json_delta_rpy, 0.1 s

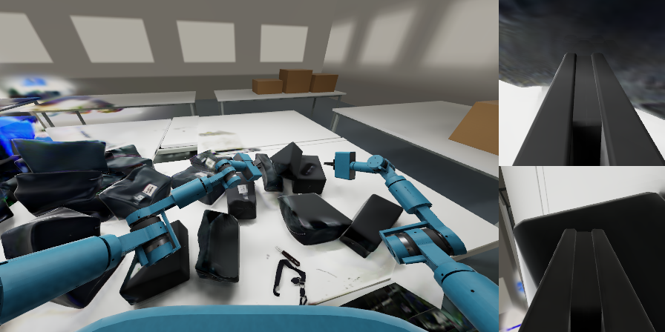R 845 -453 110, 81 39 -43, -44 -7 -90, 0. L 775 -48 129, 70 -51 -50, -72 -53 -45, 0. Base. Camera 56 2 623, 83 0 -56, 0 -100 0

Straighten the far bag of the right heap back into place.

{"right": {"position": {"x": 0.0, "y": 0.0, "z": -0.7}}, "left": {"position": {"x": 0.0, "y": 0.4, "z": 0.2}}}
